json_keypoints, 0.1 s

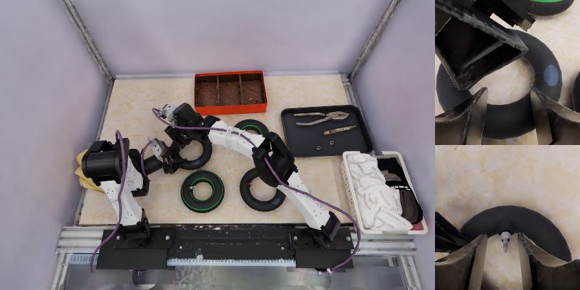R 368 205 70, 34 63 -70, 85 -53 -7, 36. L 307 195 53, 56 -82 -12, -82 -57 2, 50. Camera -160 10 979, 48 4 -88, 1 -100 -4
{"right": {"points": [327.4, 128.8, 153.7, 343.9, 219.4, 71.9, 391.3, 190.1, 68.1]}, "left": {"points": [239.7, 293.6, 66.7, 278.6, 175.6, 53.5, 336.1, 215.4, 52.0]}}

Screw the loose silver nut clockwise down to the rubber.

{"right": {"points": [329.0, 132.1, 138.9, 344.7, 217.5, 51.7, 392.9, 192.2, 52.6]}, "left": {"points": [230.1, 293.1, 52.8, 266.2, 174.7, 35.9, 323.2, 213.9, 27.1]}}
